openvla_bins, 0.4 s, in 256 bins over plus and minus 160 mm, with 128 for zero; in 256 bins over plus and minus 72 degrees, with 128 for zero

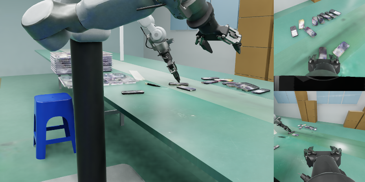R 267 -119 810, 58 43 69, 73 12 -68, 89. L 242 -63 1538, 47 88 10, -19 21 -96, 70. Camera 300, 0 -98 -22

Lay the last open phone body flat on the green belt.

128 128 128 128 128 128 255 128 112 124 128 128 128 202
